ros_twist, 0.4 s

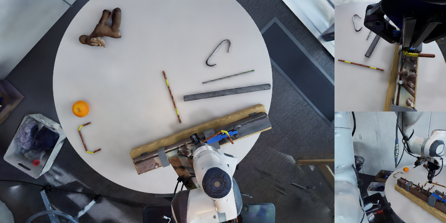R 519 119 217, 0 -1 -100, -85 -52 0, 8. Camera 757 231 1100, -13 1 -99, 1 -100 -1

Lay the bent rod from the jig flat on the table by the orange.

twist: {linear: {x: -0.016, y: 0.120, z: 0.003}, angular: {x: 0.00, y: -0.01, z: 0.31}}
gripper: {position: 0.000}
